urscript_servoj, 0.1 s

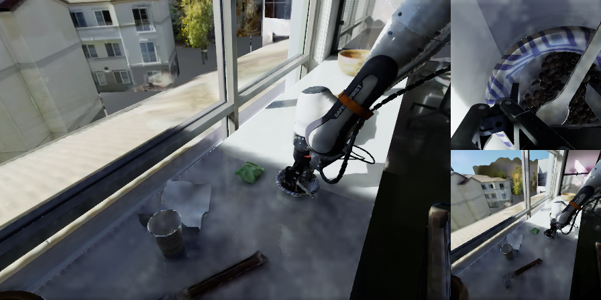R joints -18 21 4 -135 -6 157 12, 493 -115 23, 0 0 -100, 36 93 0, 73. Camera 316 551 616, 50 -66 -56, -82 -57 -5
servoj([-0.3059, 0.3632, 0.0660, -2.3603, -0.0960, 2.7365, 0.2046])
rq_move(43)

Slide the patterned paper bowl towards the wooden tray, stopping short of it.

servoj([-0.3098, 0.3442, 0.0719, -2.3604, -0.0917, 2.7156, 0.2042])
